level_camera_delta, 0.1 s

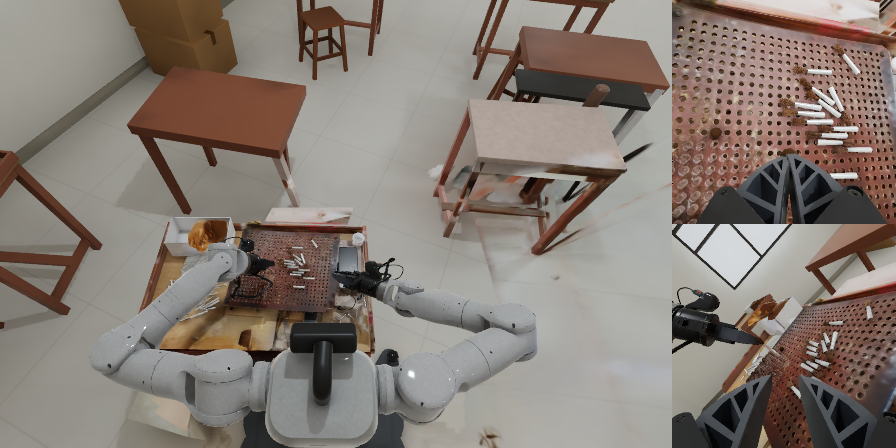R 24 1084 518, -89 20 41, 42 70 58, 22. L -219 1101 560, 30 87 40, 95 -30 -7, 3. Camera 1255, 2 83 56, 100 -2 0

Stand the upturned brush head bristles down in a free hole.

R482497502500496506499 L499497496498499482497
